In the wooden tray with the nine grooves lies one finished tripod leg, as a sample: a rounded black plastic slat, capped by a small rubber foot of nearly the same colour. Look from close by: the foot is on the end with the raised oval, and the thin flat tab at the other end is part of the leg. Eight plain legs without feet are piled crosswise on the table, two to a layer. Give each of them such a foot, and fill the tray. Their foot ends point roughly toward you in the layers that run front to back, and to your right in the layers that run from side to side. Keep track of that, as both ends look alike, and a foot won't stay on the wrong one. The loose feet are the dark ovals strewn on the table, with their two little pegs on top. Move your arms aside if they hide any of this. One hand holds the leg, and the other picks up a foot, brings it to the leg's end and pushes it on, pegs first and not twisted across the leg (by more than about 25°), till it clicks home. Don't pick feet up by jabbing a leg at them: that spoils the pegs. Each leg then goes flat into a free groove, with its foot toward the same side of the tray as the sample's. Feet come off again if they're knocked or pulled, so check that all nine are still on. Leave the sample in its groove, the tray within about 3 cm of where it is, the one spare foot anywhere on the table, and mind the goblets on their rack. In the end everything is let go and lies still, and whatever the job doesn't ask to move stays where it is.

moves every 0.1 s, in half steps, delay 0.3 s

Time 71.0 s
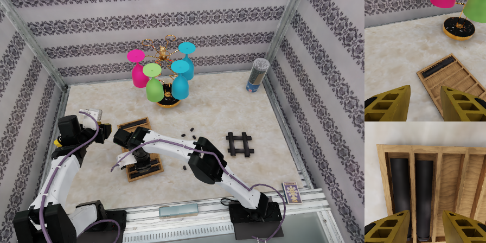C558 R457724337486599502469494595037 L423692367527557578595496470034

R665510543501504488500 L673512415508616495500
R657522540501502490500 L632516430506590494500
R657528538501502490500 L595510441507568492500
R648530532499500492500 L551502458504540494500
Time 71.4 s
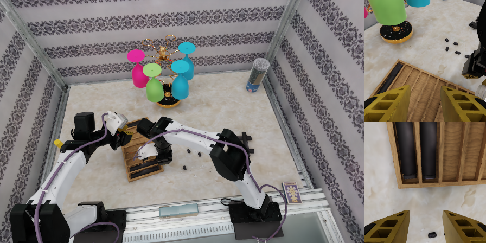C558 R482719343492600502475497597037 L451691359566555551562498422034

R638532527499498492500 L528498470502524494500
R601526516498496494500 L518498477500516496500
R570520505498494496500 L514500479498512496500
R536510499500494498500 L514500479496512496500
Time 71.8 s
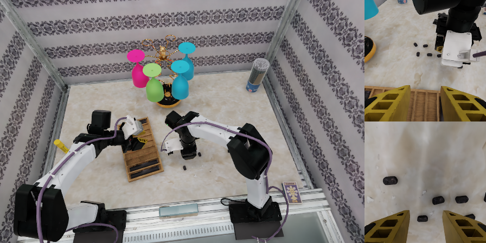C558 R508723349499600500480500598037 L464693353579553530536500407034

R519506491500494500500 L512502479494510496500
R511502489 L509502483494508496500
R511502487 L507502487496506498500
R511502487 L503504492
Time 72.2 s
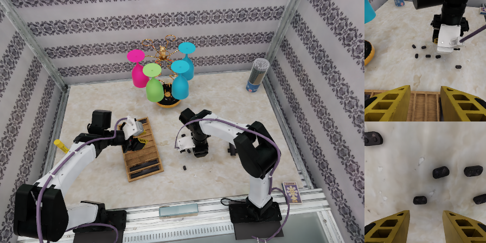C558 R518726353501600500480500598037 L465692352580552529533501405034

R513502485 L502502496
R511500489
R507500492
R504502496
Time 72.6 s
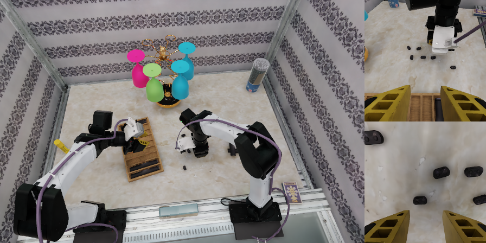C558 R519726352501600500479500598037 L466692350582551525529499404034

R504502496
hold
hold
hold
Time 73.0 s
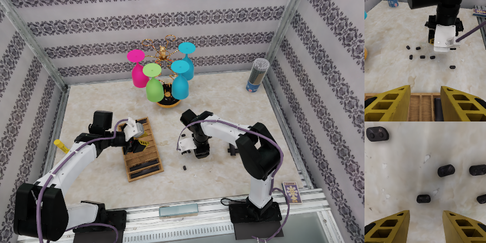C558 R519726351501600500478500598037 L466693350582551525529499404034

R498508504500496502500
R493516508504494502500
R494530504502492502500
R496540500500490500500
R498538498498492500500
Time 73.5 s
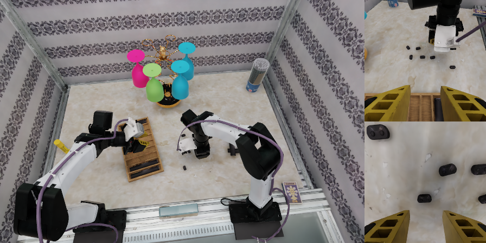C558 R520727351501600500477500597037 L466693350582551525529499404034

R498536498498494498500
R498532500
R498528500
R498526498
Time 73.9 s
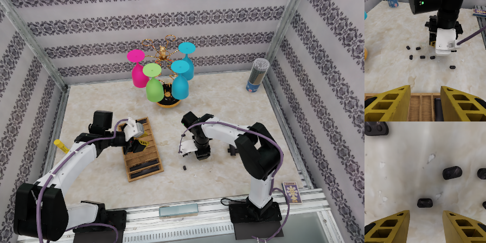C558 R520729351500600501474499597037 L466693350582551525529499404034

R498526496494500496500
R500526496494500496500
R500526496494500496500
R498522496
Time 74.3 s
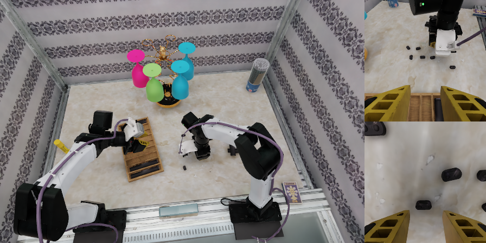C558 R520730351499600502473498596037 L466693350582551525529499404034

R498512498
R498504500
hold
hold
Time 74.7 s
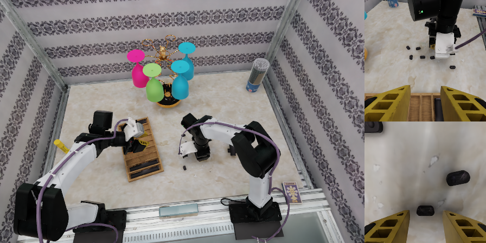C558 R520733351501600500473501596037 L466693350582551525529499404034

R500500500500500500476
R500500500500500500476
R500500500500500500486
R500500500500500500495
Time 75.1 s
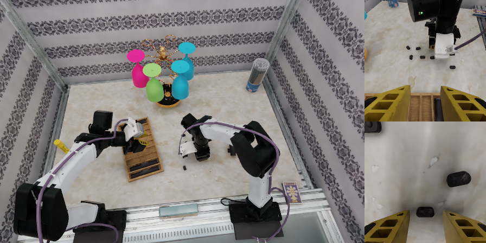C558 R520733351501600500473501596032 L466693350582551525529499404034

R500500500500500500495
R500500500500500500495
R500500500500500500505
hold
R503490492496500500500
R505478486492500499500
R486452495495506512500
R467426505500514524500
R449402516504538548500
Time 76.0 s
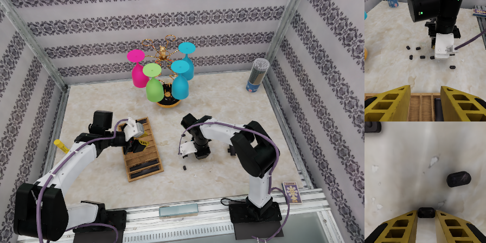C558 R520733351501600499473501596018 L466693350582551525529499404034

R440384521507564569500
R440378519501586586500
R439388515492598596500
R437396509478596605500
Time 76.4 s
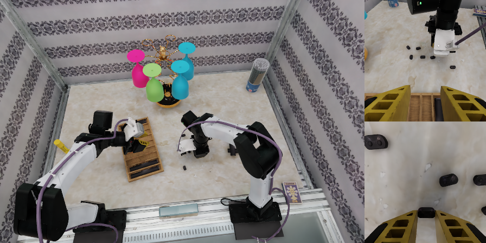C558 R517727351492600499481499598018 L466693350582552525529499404034

R431390515471592614500
R426376520464580622500 L512502503502504498500
R424362522460570629500 L526502506502510498500
R426352520453550633500 L557508511504522498500
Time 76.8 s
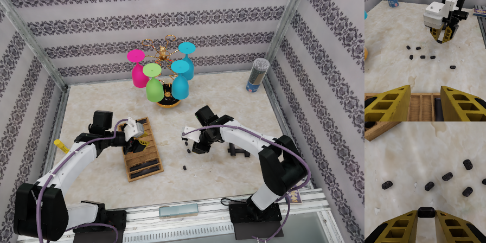C558 R513716352456589509529505596018 L466693350582552525529499404034

R433348511447534632500 L579512514504530498500
R440354501438514624500 L593514515506532498500
R449362490433496617500 L593512515508530499500
R455402488416486596500 L575504512508520497500
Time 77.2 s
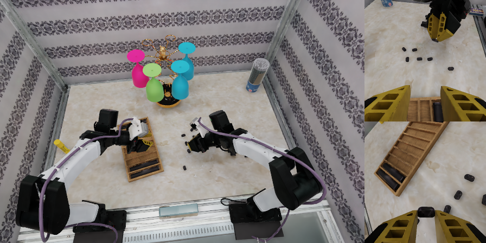C558 R506707353421560517552548571018 L472694351583552518523498403034

R461440485400478576500 L558500509508512497500
R471458488407476557500 L534498505504504498500
R479462490422478542500 L522498506
R489448491460482529500 L511498509
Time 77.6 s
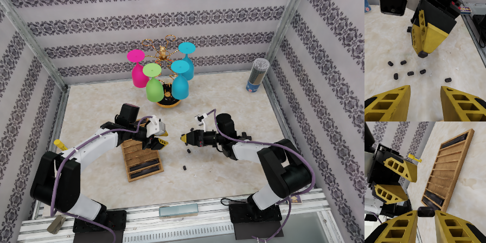C558 R498699354403522510524590537018 L487697352585552505507498400034

R494438494488488521500 L505500508
R498438498507492517500 L502500506
R498450500513494513500 L502500506
R498456502515494511500 L502500504
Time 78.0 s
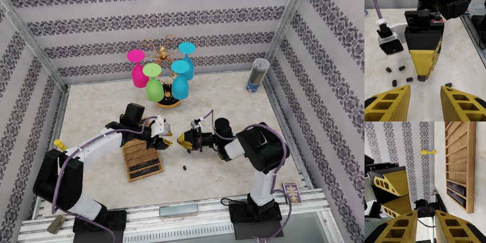C558 R495702353400508498508599493018 L490697352585552504505499400034

R498460502515496511500 L502500504
R500466502513496509500
R502476502510498505500
R502486502506500502500
